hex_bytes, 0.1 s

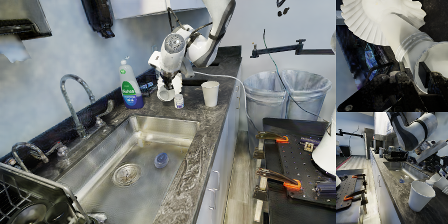R -55 296 885, -19 63 75, 19 77 -61, 26. Camera 569, -6 46 88, 99 14 0

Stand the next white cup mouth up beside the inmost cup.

8058018008097FF7FFB4A
